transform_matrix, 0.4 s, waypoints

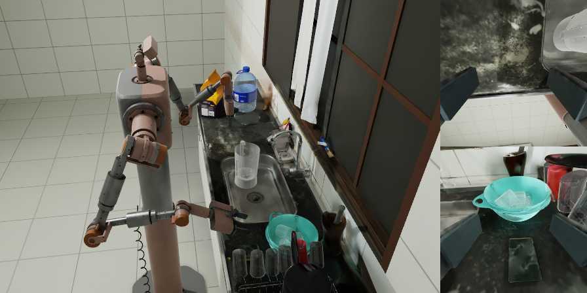R 382 -415 253, 90 -4 -44, -6 -100 -2, 78. L 448 412 264, 4 -6 -100, -5 -100 6, 78. Camera 111 -1550 1445, 12 82 -56, 99 -14 0
right matrix: 0.435 -0.057 0.899 0.382 -0.046 -0.998 -0.041 -0.415 0.899 -0.024 -0.437 0.253; gripper: 0.078
left matrix: 0.998 -0.054 0.039 0.448 -0.051 -0.997 -0.061 0.412 0.043 0.059 -0.997 0.264; gripper: 0.078

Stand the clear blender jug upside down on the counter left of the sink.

right matrix: 0.614 -0.357 0.704 0.460 -0.335 -0.925 -0.176 -0.408 0.714 -0.128 -0.688 0.256
left matrix: 0.889 -0.357 0.288 0.455 -0.246 -0.901 -0.357 0.391 0.387 0.246 -0.889 0.234
